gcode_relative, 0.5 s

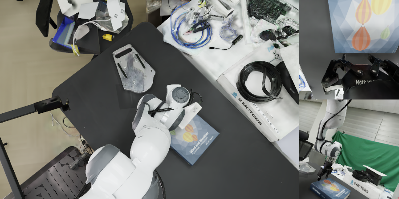R 635 133 32, 0 5 -100, -99 -13 -1, 89. Camera 352 -33 1354, 18 21 -96, 76 -65 0

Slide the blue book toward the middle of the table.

G91 G1 X4.1 Y3.6 Z-9.5 A-2.6 B0.3 C-0.3 S88.6
